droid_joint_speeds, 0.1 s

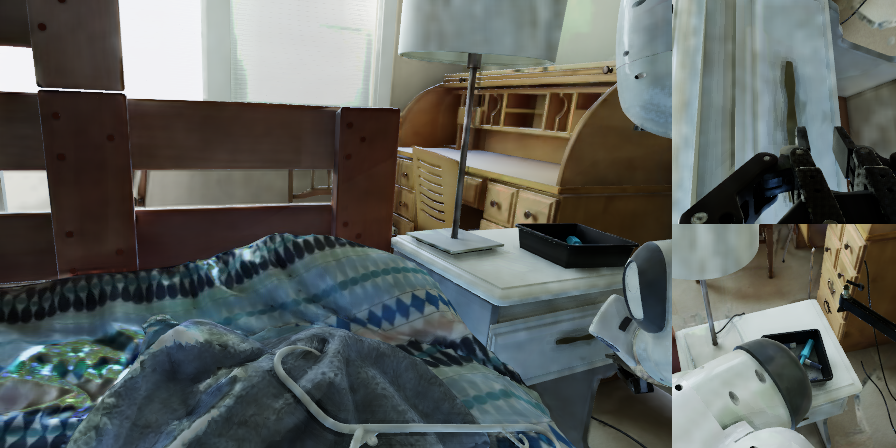R joints -4 59 3 -134 -124 107 84, 383 -185 -24, 41 -79 -45, -46 24 -85, 24. Camera 280 671 359, 63 -73 -25, -75 -66 4

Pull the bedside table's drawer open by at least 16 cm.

[0.03, 0.00, -0.03, 0.00, 0.00, 0.01, 0.02, 0.73]
